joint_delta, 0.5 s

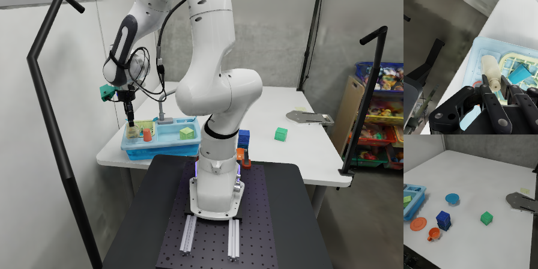R joints 35 18 17 -133 -11 149 123, 310 415 196, 0 -1 -100, 87 49 -1, 24. Camera -662 -32 725, 86 11 -50, 13 -99 0

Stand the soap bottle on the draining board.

R508532492516483514510476
